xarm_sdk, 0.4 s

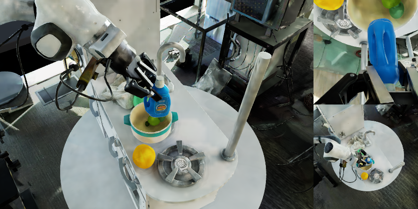R 662 -544 186, 46 -52 -72, 74 67 -1, 40. Camera 360 -939 661, 41 55 -72, 80 -60 0
arm.set_servo_cartesian([661.9, -543.7, 185.7, -179.1, 43.7, 132.6])
arm.set_gripper_position(382)

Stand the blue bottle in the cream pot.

arm.set_servo_cartesian([635.0, -544.5, 184.3, -179.9, 43.9, 128.6])
arm.set_gripper_position(6)
